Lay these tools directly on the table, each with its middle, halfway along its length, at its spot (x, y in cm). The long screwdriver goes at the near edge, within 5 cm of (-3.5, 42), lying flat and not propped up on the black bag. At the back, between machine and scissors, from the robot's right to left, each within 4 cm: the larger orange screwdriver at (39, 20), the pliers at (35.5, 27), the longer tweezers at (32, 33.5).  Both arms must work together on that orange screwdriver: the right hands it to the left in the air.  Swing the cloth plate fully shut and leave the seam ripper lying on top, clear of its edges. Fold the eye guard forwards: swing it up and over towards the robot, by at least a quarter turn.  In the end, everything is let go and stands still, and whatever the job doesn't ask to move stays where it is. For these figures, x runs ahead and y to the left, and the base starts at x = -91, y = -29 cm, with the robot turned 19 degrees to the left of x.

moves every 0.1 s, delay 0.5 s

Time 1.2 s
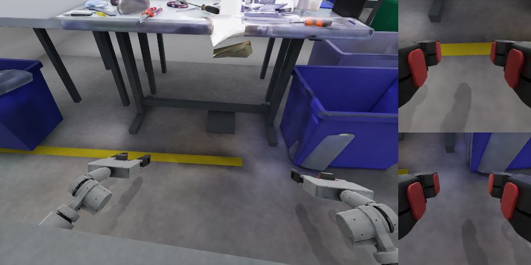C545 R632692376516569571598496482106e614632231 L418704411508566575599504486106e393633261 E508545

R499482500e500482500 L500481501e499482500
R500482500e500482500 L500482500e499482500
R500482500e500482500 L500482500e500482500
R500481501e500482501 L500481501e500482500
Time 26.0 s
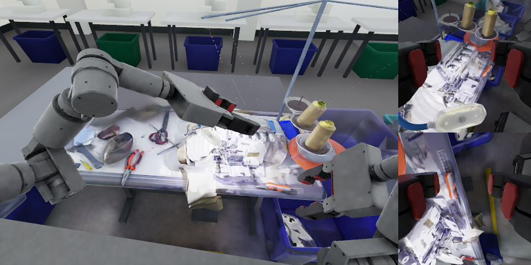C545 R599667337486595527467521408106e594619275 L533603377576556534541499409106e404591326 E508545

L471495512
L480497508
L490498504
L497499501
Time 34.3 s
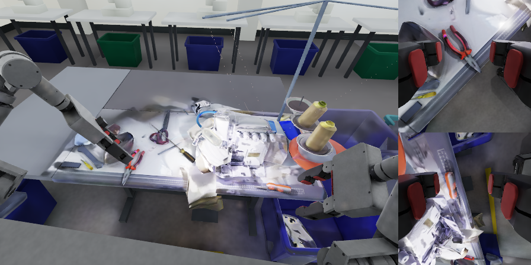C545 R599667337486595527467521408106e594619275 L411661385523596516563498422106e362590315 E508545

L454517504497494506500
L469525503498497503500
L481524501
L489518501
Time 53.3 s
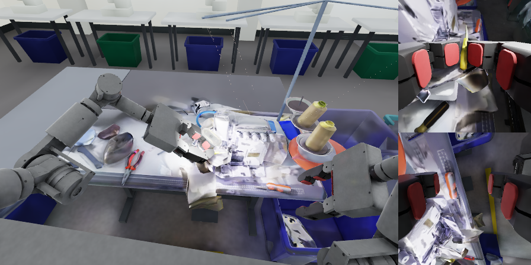C545 R599667337486595527467521408106e594619275 L515656379580560495492502400003e403599321 E508545

R499504526500501500500e516497504 L488492501500500500540
R499503522e519498503 L480491501500500500540
R500503517 L474490501500500500528
R500502509 L471493501500500503513
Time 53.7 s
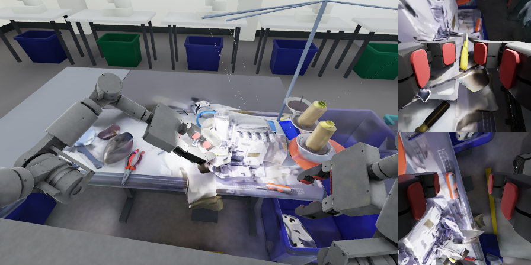C545 R599668340486595527468521408106e596618275 L515656380580560495491503400048e402598322 E508545

R500500503 L471495502501500507500
Re513501497 L460497497501499514500
Re516501497 L449500491501498519500
L446511478501496524500
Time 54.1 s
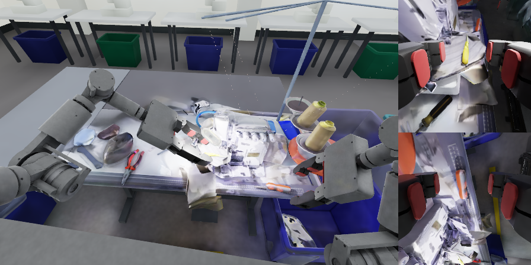C545 R599670349486595527467521408106e600617277 L507652381580560495491504400105e399597322 E508545

L449519467501495526500
L457520468500495523500
Re516500497 L464516473500496520500
Re517500497 L474511482500497514500
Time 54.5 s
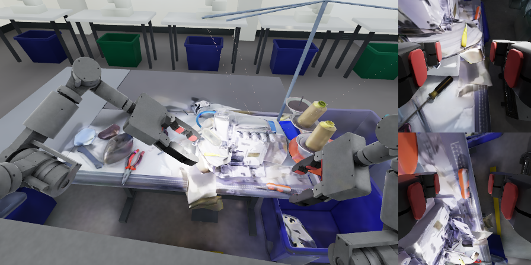C545 R600670350486595527466521408106e602617277 L491651379568574497492503400106e393595323 E508545

L483507487500498509500
L492503494500499504500
L498501498
hold
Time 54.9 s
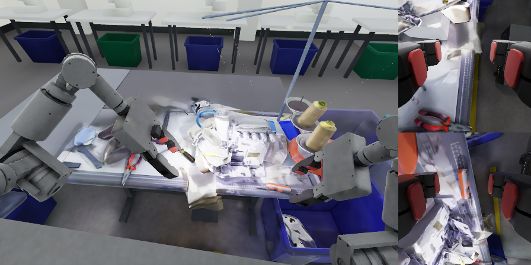C545 R599670350486595527466521408106e604617277 L472658367539592500499501400106e391594323 E508545

hold
hold
hold
hold
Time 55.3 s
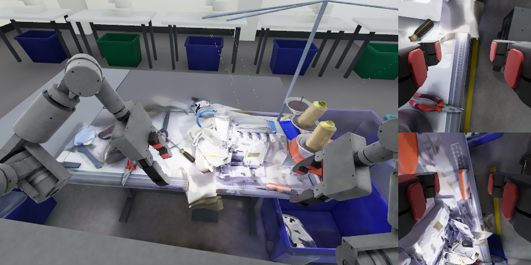C545 R599670350486595527467521408106e607617276 L468660363532595501500501400106e392594324 E508545

hold
R497508504
R493516507
R493525507
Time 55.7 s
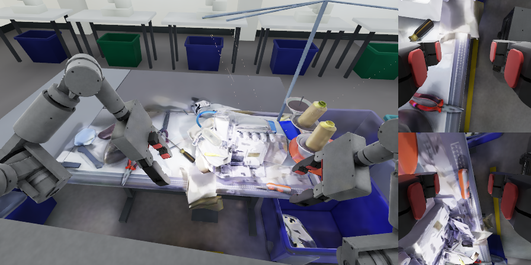C545 R599670350486595527467521408106e607617276 L468660363532595501500501400106e392594324 E508545

R494529508
R497523506
R498515505e508504492
R499511502e509503493
R501509500
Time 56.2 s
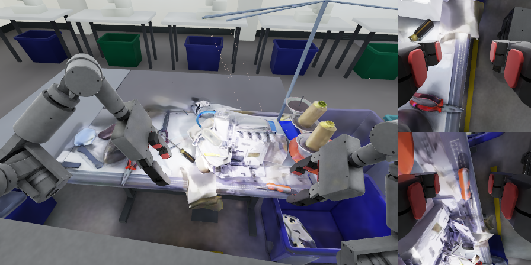C545 R597676353486595527466521408106e607619274 L468660363532595501500501400106e392594324 E508545

R501505499
hold
hold
hold
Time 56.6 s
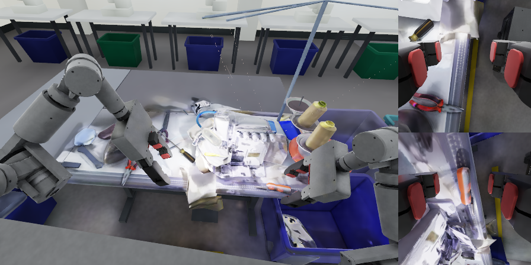C545 R596684355486595528467522408106e608621271 L468660363532595501500501400106e392594324 E508545

R500503500500500499460
R500506500500500499460
R500507500500500500460
R500507500500500500460
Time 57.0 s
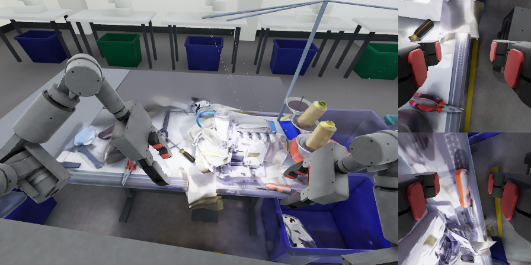C545 R596685354486595527466521408106e608622269 L468660363532595501500501400106e392594324 E508545

R499504500500500500484e505501497
R500501501500500500489
R501500500500500500493
hold
R500492497
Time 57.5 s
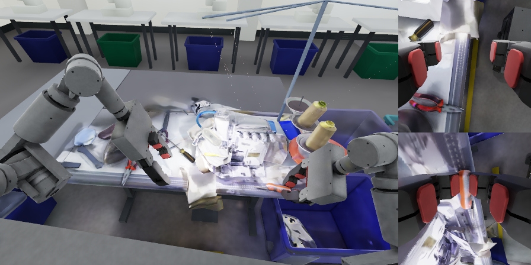C545 R596687355487595528467522408007e609622269 L468660363532595501500501400106e392594324 E508545

R501484494
R500479488
R498476482
R498481485
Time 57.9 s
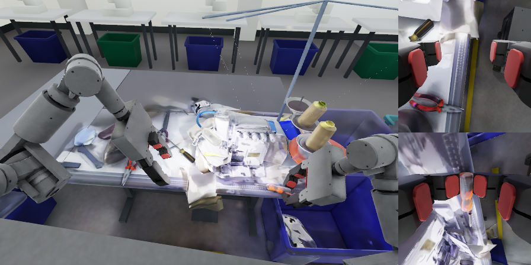C545 R596688355487595527467522408005e610622268 L468660363532595501500501400106e392594324 E508545

R499487490
R500494495
R500498498
hold
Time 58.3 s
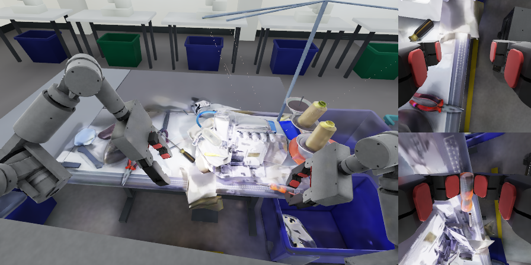C545 R597680350487595528467522408005e610622269 L468660363532595501500501400106e392594324 E508545

hold
R490499491 L510500493500502499500
R481499483 L520501486500504497500
R466500471 L535503474500507493500
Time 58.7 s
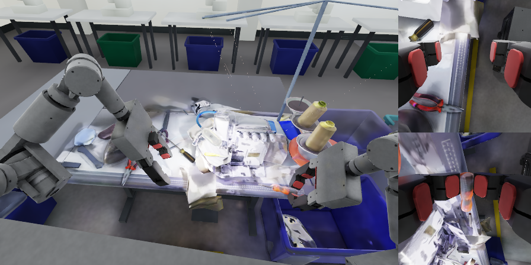C545 R596677348487595528467522408005e609622269 L468660363532595501500501400106e392594324 E508545

R456499463 L546504466499510491500
R446500467e478508484 L551505462499511491500
R442500476500498500497e480503489 L552505461499511491500
R437500487500496500497 L546504466499509491500
R433499496500496501497 L539503471499508493500
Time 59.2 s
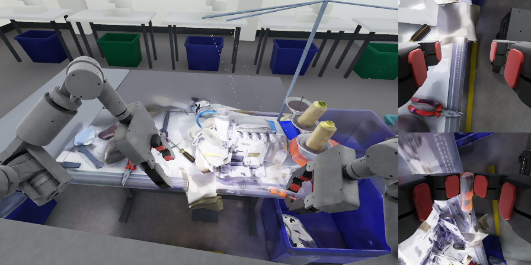C545 R589676341487595528466523409005e604624267 L476661358536593500495501400106e394597322 E508545

R432499501500496501497 L527503480499506495500
R432499501500496500497e479488511 L519501487500504496500
R442499501500496500497e487487514 L509500494
R451499501500496500497 L502500498
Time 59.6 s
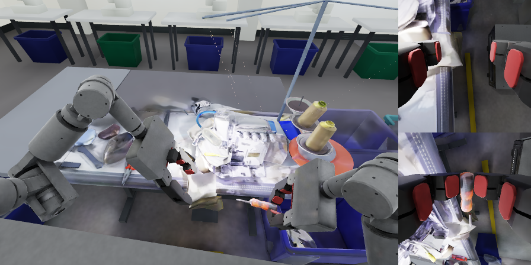C545 R565677330487595527469522407005e594625262 L497663342548588491479501402106e399604318 E508545

R465499501
R476498501
R489499501e505496508
R498499500e507499505
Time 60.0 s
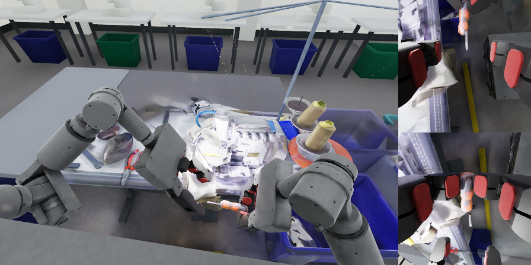C545 R537676331484595526474522406005e583622265 L505664336552585488474502403106e401608316 E508545

hold
hold
hold
hold
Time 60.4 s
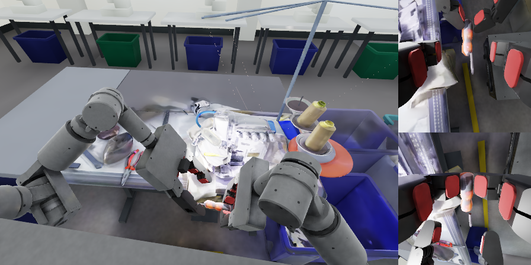C545 R526676331484595526476522405005e579619268 L505663336552585488474502403106e402608316 E508545

L505509498
L510518496
L513524495
L514525495499500501500
L511520496
L509514497
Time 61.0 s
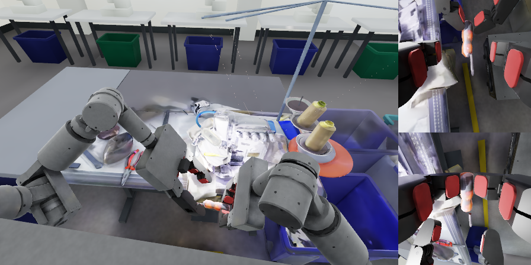C545 R527676331484595526476522406005e580618269 L506665336552585488474503404106e402609315 E508545

L505507499
L501502500
hold
hold
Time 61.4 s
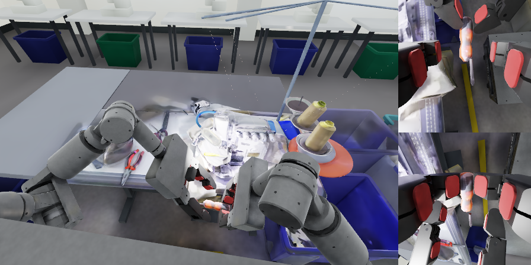C545 R527676331484595526476522406005e580618269 L511674334551585487474501404106e404612312 E508545

L500499500500500500460
L500499500500500500460
L500500500500500500460
L500500500500500500460
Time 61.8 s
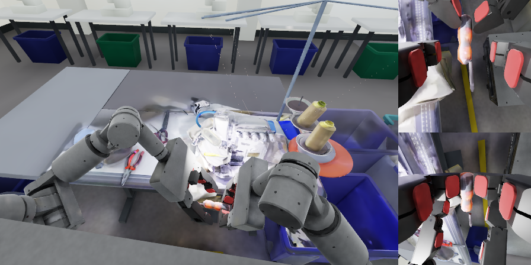C545 R527676331484595526476522406005e580618269 L512676333551585487474501404106e405613311 E508545

L500499500500500499475
L500500499500500500494
hold
hold
hold
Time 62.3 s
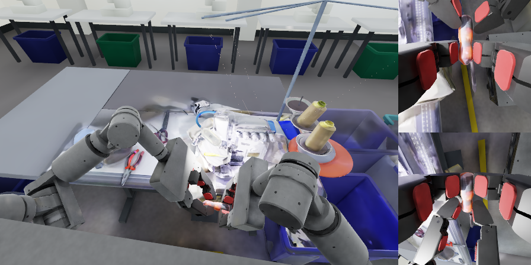C545 R526676332483595526475522406004e580618269 L512676333551585487474501404016e405613311 E508545

hold
hold
hold
hold
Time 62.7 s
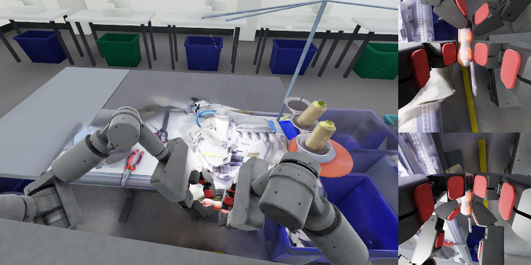C545 R527676331484595526475521405002e580618269 L513676334552585488474502403007e405613311 E508545

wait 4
R509491497500499501540
R518483494500499501540
R532484491497498502540 L491495506
R540488487495496505540e541499513 L482490511
R543498486492493507540e556502510 L468484520500499500497
R543505486490491509533 L458480527500498501497
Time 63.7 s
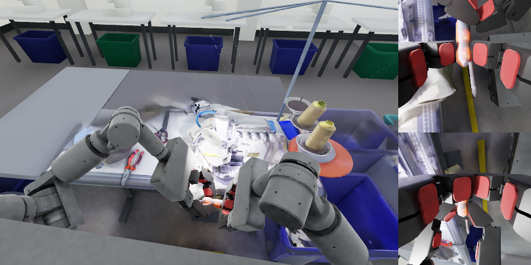C545 R527675330483595526476521405003e582619269 L513676334552585488474502403006e405612312 E508545

R537506488491493509522 L451482532500494502497
R531505490493494508509 L448486534501492503497
R522504492495495505500e534497499 L446489534501490504497
R514502495496497503500e528495500 L446489533501489505497
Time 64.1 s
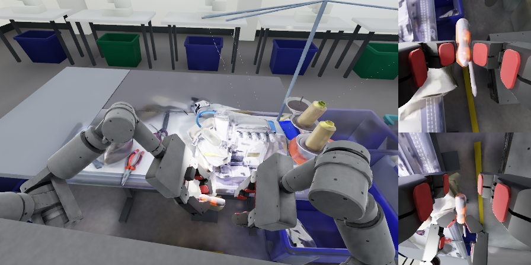C545 R543670326475595518480513403086e594619272 L506672338552585487474501403005e401610313 E508545

R506501498 L445489530500488504497
L444489527500487504497
L441491521499486503497
L439491517499485503497
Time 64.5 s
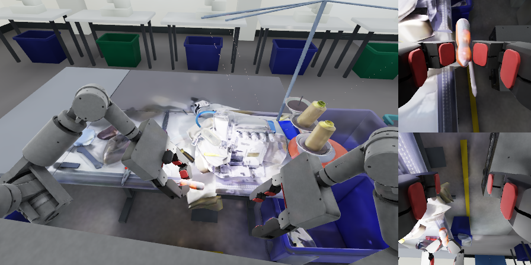C545 R556673322464593505489501401106e609619272 L484666352549587494484502401005e389606316 E508545

L438492513499484503497
Re509498499 L437491511499483502497
Re510498499 L436492509499483502497
L436492509499483502497
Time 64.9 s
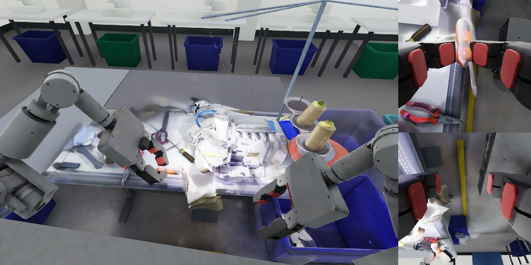C545 R558673321463593503490499400106e614618272 L461662364545589503503502400005e378602315 E508545

L437492509499482502497
L437492509499482502497
L437492508499483502497
L437492509499483502497e484495488
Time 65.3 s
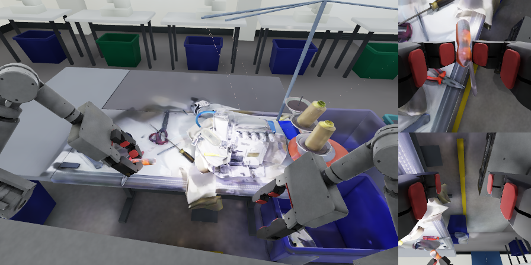C545 R557673321463593502491499400106e615618272 L434658369540591512527500404005e365600309 E508545

L437492509499483502497e487494490
Re507498499 L438492509499483502497
Re508498499 L447493507499485502497
L456494506499487502497
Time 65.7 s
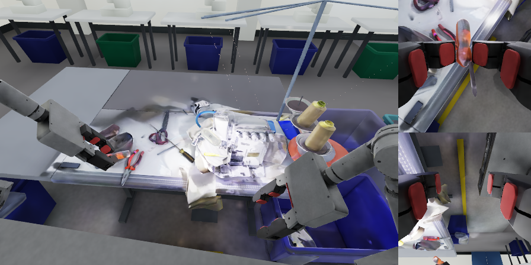C545 R557673321463593502491499400106e616618272 L407655373533592520551500414005e354598303 E508545

L469496505500491501497
L479497503500494500497
L490498501
L498499500
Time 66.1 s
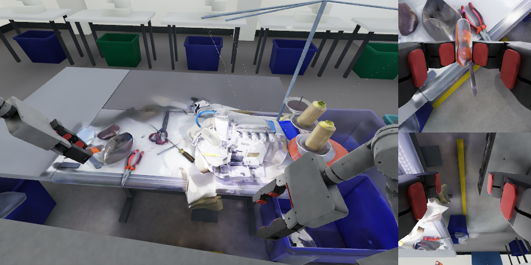C545 R557673321463593502491499400106e617617272 L382652376525593526570501428005e349595299 E508545

hold
hold
B503497494
B506494488
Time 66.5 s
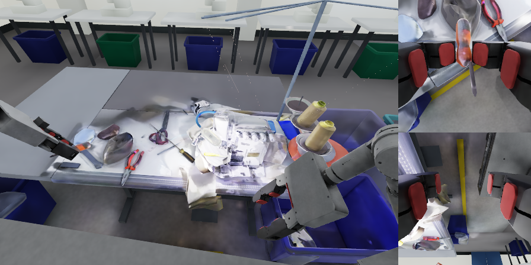C545 R557673321463593502491499400106e618617272 L373651377522594527576501435005e346593297 E508545

B508491483
B510489481
B511489478
B511489478
B511489478
B511488477
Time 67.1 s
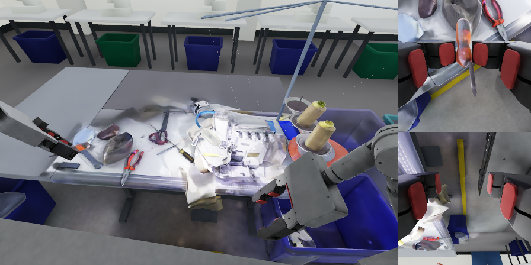C545 R557674317463593503491499400106e618618268 L372652374522594527576501435004e346594295 E508545

B511488477
B512488477
B512488477
B512488477
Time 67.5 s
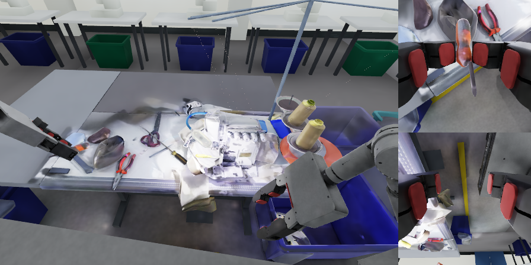C544 R560672319463593503490499401106e620616269 L375650377522594526576501435004e348592297 E508545

B512488477
B511489477
B511489477
B511489477
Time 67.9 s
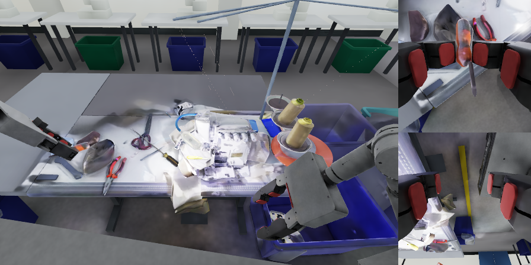C544 R560672322463593503490499401106e620616273 L375650379522594526576501435004e348592300 E508545

B511488478
B512488478
B512488478
B512488477
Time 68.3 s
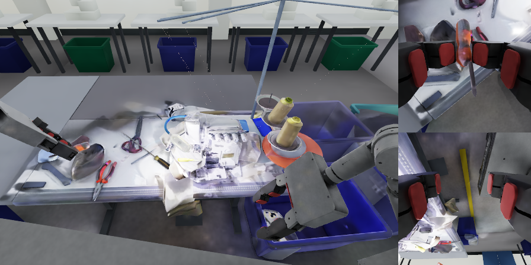C544 R556672316463593503490499400106e617615267 L372649373522594526576501435004e345592294 E508545

B512489477
B512489477
B511489477
B511488477
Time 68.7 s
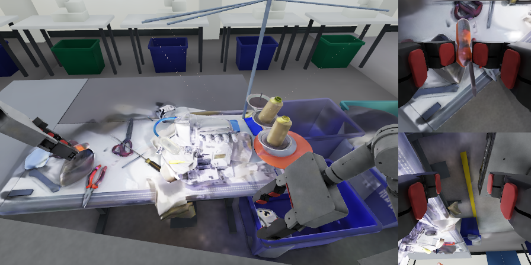C545 R556675315463593503488499401106e616619265 L373653376522594526575501434004e344595297 E508545

B511488477
B512488477
B512489478
B512489478
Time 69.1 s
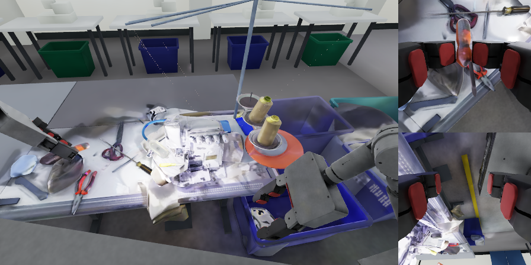C545 R562673319463593502491499400106e623617270 L378651375522594527576501435004e351593295 E508545

B512489477
B512489477
B512488477
B512488477
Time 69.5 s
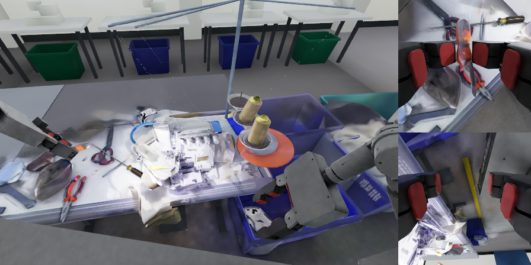C545 R555675319463593503489499401106e615619269 L372653379522594526575501434004e344595300 E508545

B511488477
B511488478
B511489477
B512489477
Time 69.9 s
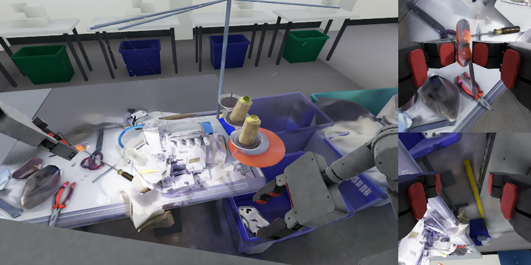C545 R559671318463593503490499401106e620615269 L375649376522594526576501435004e348591297 E508545

B512489477
B512489477
B512489477
B509491483
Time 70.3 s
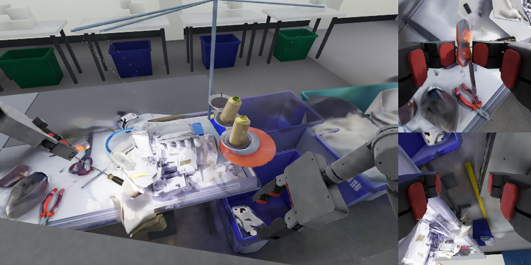C544 R558668318463593503490499401106e619612269 L374646375522594526576501435004e347588296 E508545

B506494489
B504497494
hold
hold
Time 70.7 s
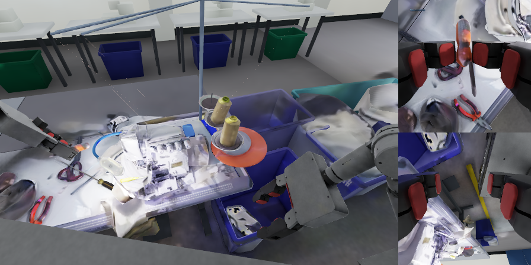C545 R557668320463593503490499400106e618612271 L373646377522594526576501435004e346588297 E508545

hold
hold
L502502511500494500497
L505505521499488500497
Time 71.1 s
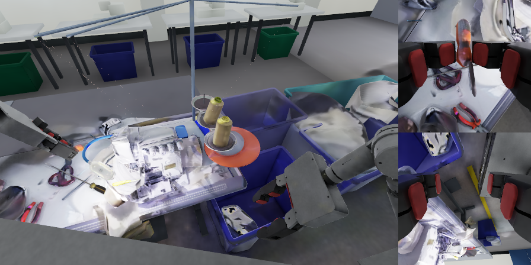C545 R555671316463593502492499400106e617615268 L370649369521594527577501437004e345591289 E508545

L511508537499478498497
L514509550500470498497
L517513554500470498497
L519517553499472498497
L520522547499477498497
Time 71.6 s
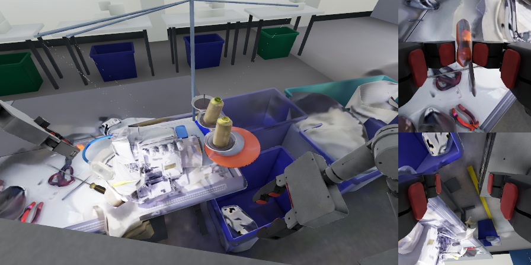C545 R555671316463593502493499400106e617615269 L370650372519594528583500444004e348591292 E508545

L521524543500481498497
L521529537500485498497
L522530535500487498497
L518530525500491499497
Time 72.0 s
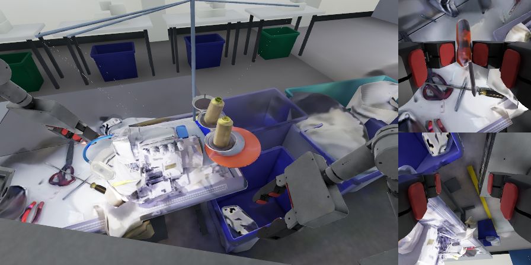C545 R555671316463593502492499400106e617615268 L377656394509594532599496484004e359592302 E508545

L514527517500495500497
L510527508
L507526504
L504520502
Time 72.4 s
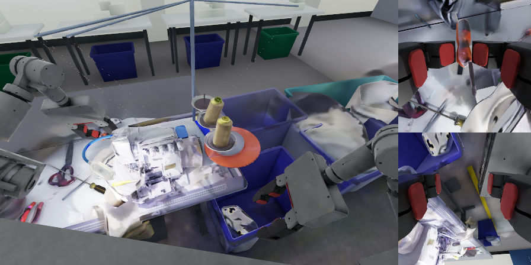C545 R555671316463593502492499400106e617615268 L385669410504594533599493508004e372592310 E508545

L502516500
L500513500
L500512500
L500507500
